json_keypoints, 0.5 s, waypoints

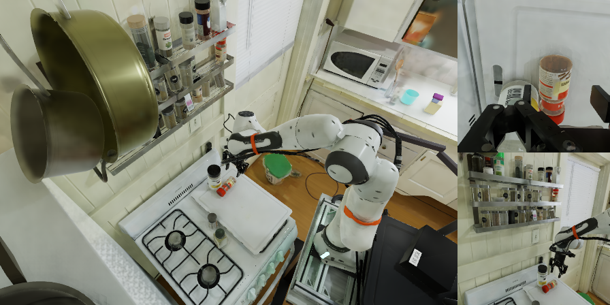R 555 -47 157, 4 25 -97, -99 16 0, 65. Camera 228 571 1165, 31 -55 -77, -87 -49 0
{"arm": {"points": [549.5, -76.7, 273.2, 596.8, -53.7, 157.2, 512.4, -39.9, 157.1]}}

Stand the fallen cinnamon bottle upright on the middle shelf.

{"arm": {"points": [553.6, -56.5, 205.6, 599.7, -32.6, 89.5, 515.8, -19.5, 89.9]}}
